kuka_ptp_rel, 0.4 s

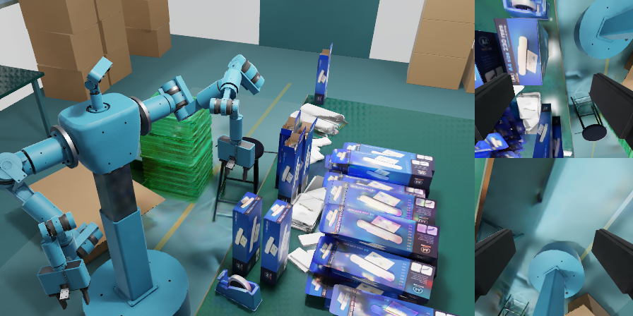R joints 133 -108 91 115 -27 -142 -153, 381 -410 238, 23 0 -97, -63 -76 -15, 72. L joints -41 71 30 -88 -130 80 21, 488 271 471, -1 0 -100, -97 -25 1, 71. Torso joints 259. Base. Head 41 39. Camera 1404 -678 1454, -57 60 -56, 72 69 0

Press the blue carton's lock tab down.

END
